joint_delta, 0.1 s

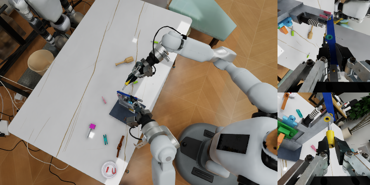R joints -8 46 -1 83 13 4 -61, 644 -85 238, 43 83 -35, 69 -6 72, 15. L joints 6 -61 1 -115 -148 -30 -73, 579 -1 287, 70 -56 -44, 49 -7 87, 16. Camera 450 205 1100, 13 -28 -95, -91 -41 0

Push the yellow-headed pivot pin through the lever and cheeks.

R500500500500500500500485 L508502501497501501504484
